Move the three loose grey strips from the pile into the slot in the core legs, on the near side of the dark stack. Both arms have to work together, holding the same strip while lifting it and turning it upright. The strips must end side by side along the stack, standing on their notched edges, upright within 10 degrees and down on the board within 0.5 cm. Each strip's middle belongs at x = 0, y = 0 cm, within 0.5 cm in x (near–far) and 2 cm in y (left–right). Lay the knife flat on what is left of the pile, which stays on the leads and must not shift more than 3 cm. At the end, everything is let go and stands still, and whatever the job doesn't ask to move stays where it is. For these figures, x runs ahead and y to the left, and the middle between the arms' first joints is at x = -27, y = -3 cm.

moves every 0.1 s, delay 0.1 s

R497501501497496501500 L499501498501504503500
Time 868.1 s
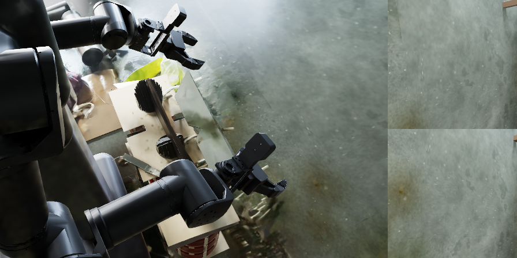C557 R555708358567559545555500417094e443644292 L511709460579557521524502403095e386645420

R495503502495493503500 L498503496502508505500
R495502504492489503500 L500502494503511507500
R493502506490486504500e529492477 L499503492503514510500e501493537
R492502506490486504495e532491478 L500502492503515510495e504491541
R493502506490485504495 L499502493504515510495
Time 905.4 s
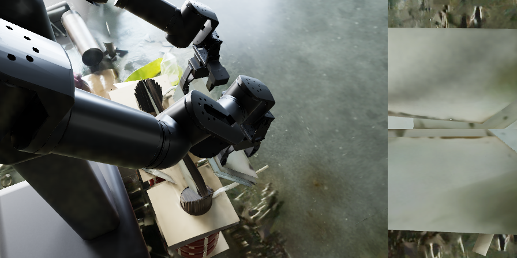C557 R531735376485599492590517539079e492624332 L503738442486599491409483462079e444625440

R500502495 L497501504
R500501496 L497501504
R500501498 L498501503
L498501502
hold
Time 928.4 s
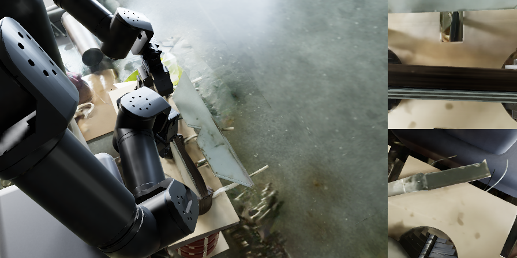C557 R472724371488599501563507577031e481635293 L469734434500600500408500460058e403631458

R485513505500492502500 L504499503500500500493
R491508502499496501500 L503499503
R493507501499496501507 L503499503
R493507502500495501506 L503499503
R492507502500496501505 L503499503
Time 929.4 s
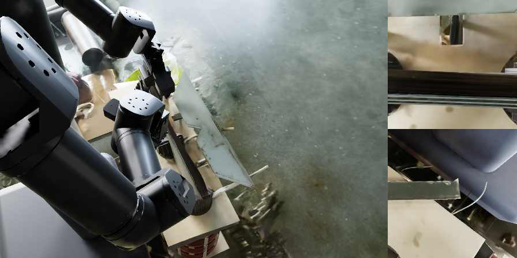C557 R463732375484599499548509587042e480637299 L470734434500600499408500460050e403631458

R496503500 L502499502
R498501499 L501499502
R498501499 L501499501
R498501499 L502499501
R498501499 L502500501
L501500501
hold
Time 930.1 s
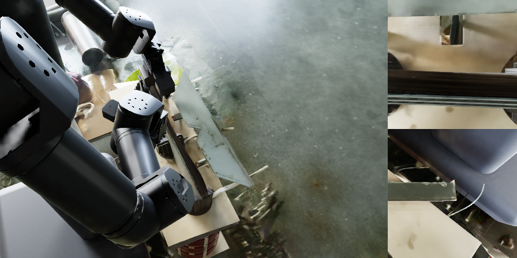C557 R462733375484599499547509588042e479637300 L470734434500600499408500460050e403631458

hold
hold
R496504501 L501496501501499500513
R492509502 L500492500501499500513
R491512502 L495480502500500500511
R493512502 L489471505499501500505
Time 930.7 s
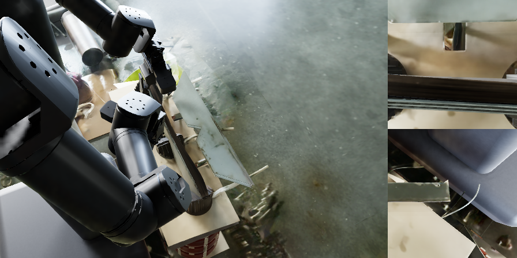C557 R460735376484599499547509588042e478638301 L471731435501600501409501459060e403630459

R495509501499501501500 L489476504
R497511500 L486480507
R499513501 L481480513
R500511500 L481485513
R500507500 L478489513
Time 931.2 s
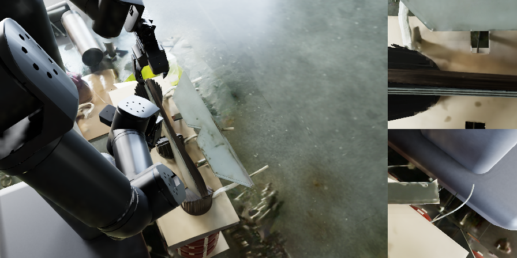C557 R458741377483599498548510587042e475639304 L467718443502600501409503459063e396623467

R501505500 L476492515
R501504501 L478494517
R501502501 L485498505
L486499503
L485500504
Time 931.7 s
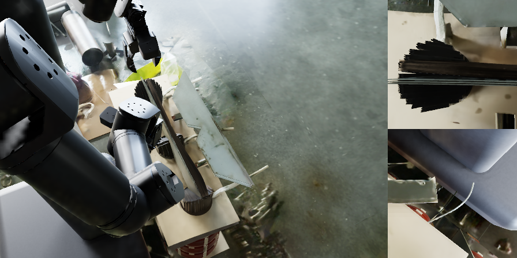C557 R458743377483599498548510587042e474640305 L460714451502600501409502460063e389615473

L485500507
L487501503
L488501501
L488501501
L489501501
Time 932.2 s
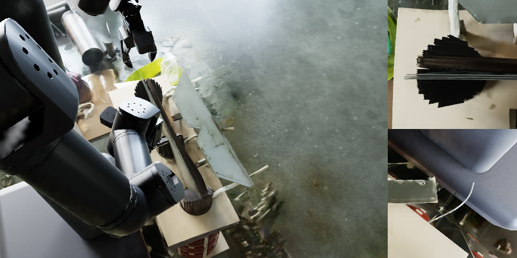C557 R458743377483599498548510587042e474640305 L457713455502600501409502460063e386612475

L489501501
L489501500
L490502498
R501501499500500500460 L492503496
R501501499500500500460 L493503495
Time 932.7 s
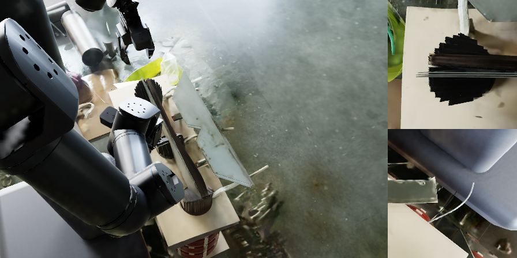C557 R458743377483599499548509587037e474640305 L455712458502600501409502460063e385609476

R499501497499500500468 L493503495
R499502495499500500475 L493503495
R499502496499500500475 L493503495
R499502496499500500475 L495502496
R499502496 L496501497
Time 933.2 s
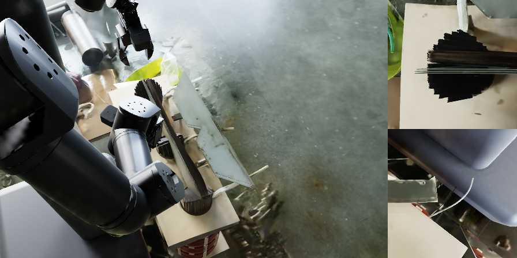C557 R458743378483599499548509587026e474640306 L454713457501600501409502460063e384609476

R499502496 L498501498
R499502496
R499502496
R499502496
R499502496
R499502496
R499502496
R499491496
R499479496
